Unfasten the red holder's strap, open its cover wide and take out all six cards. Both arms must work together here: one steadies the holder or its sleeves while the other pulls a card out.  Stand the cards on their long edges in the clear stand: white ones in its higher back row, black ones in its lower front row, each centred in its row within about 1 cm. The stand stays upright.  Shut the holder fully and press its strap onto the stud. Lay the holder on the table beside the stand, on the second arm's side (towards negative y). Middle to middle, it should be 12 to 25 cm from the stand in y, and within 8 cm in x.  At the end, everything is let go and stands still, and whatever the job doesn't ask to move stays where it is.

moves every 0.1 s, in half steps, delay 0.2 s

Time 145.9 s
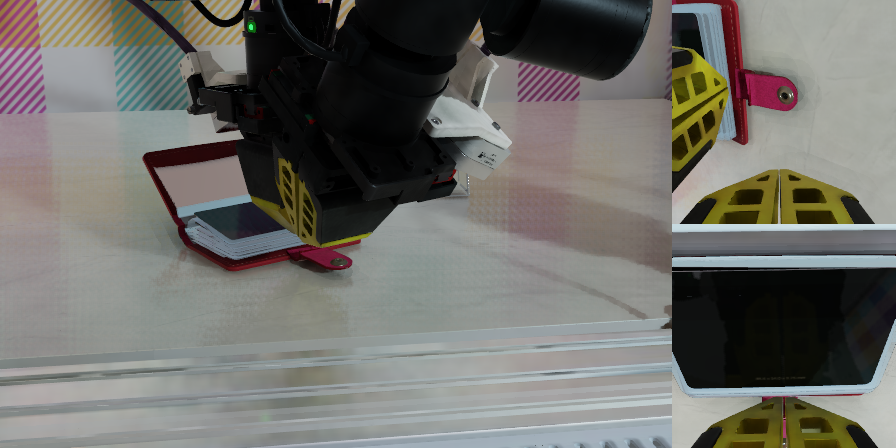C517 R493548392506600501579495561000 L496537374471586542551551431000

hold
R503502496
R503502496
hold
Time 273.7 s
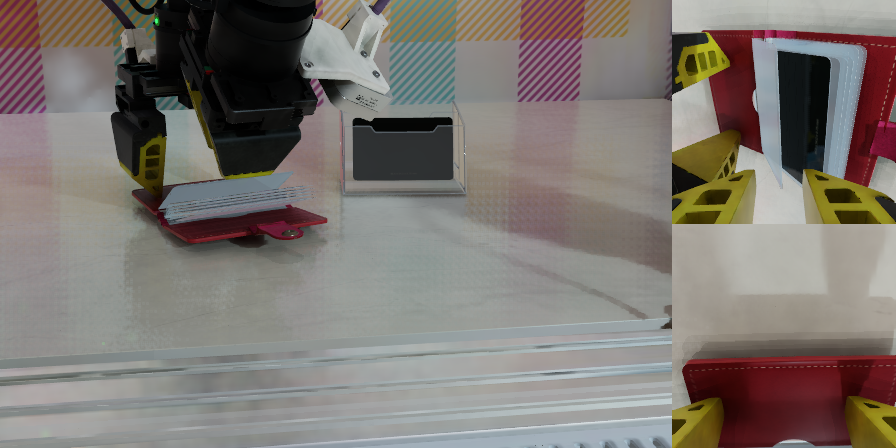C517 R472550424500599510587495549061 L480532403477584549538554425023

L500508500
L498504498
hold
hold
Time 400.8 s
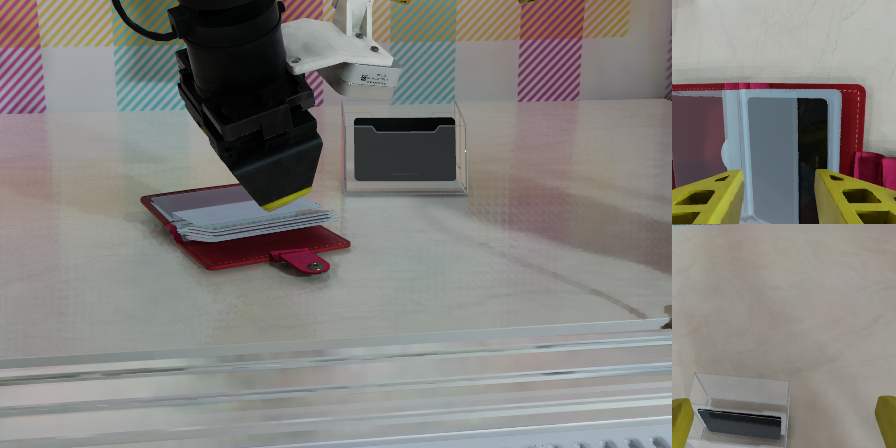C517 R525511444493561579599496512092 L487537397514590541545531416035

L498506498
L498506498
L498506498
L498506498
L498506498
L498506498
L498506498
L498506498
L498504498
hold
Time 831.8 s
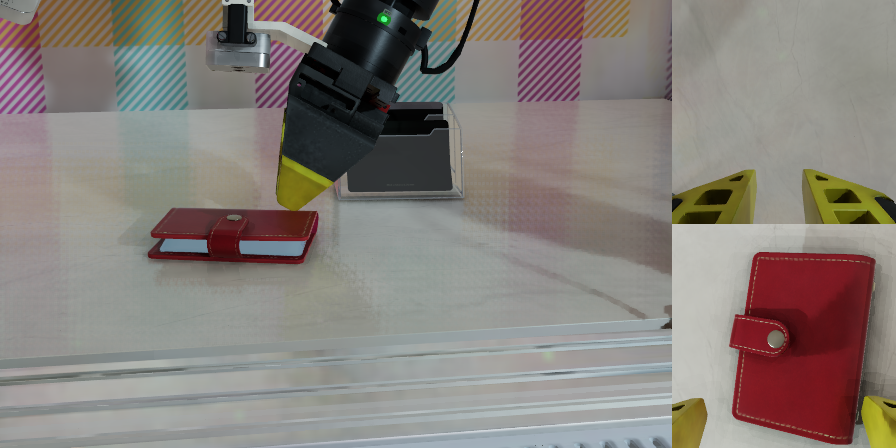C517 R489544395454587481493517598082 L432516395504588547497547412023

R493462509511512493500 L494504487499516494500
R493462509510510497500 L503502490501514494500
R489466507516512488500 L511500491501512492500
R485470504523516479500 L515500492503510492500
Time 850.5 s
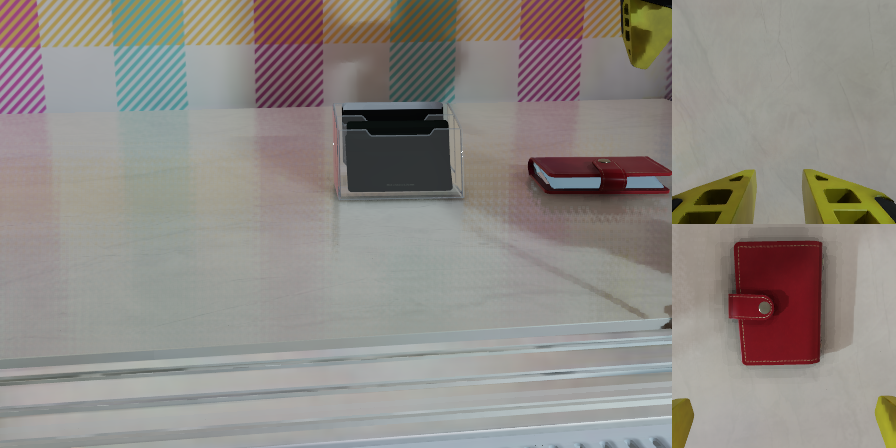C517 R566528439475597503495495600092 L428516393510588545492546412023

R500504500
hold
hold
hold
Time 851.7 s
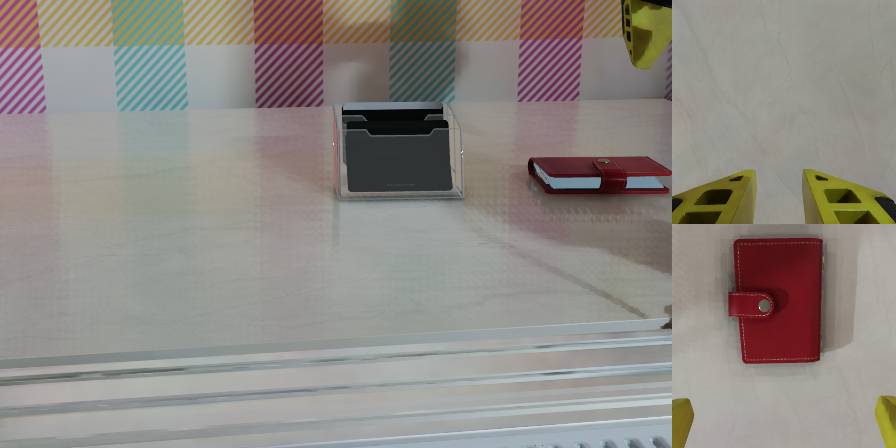C517 R567528439475597503495495600092 L428516393510589545492546412023

hold
hold
hold
hold
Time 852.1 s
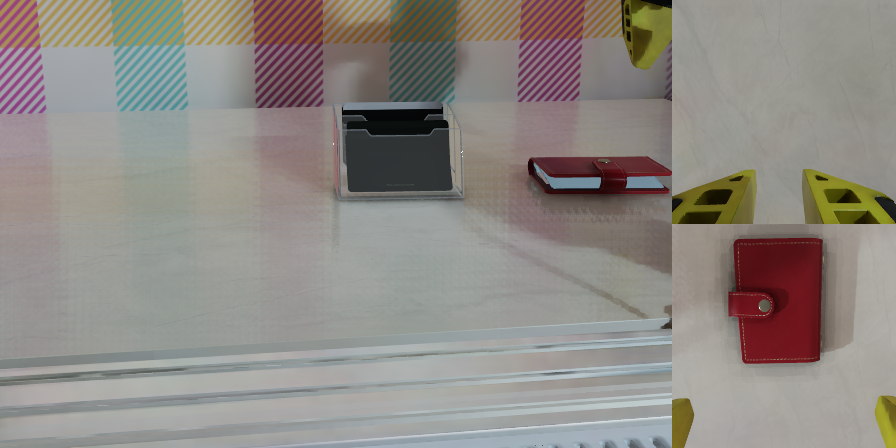C517 R567528439475597503495495600092 L428516393510589545492546412023

done
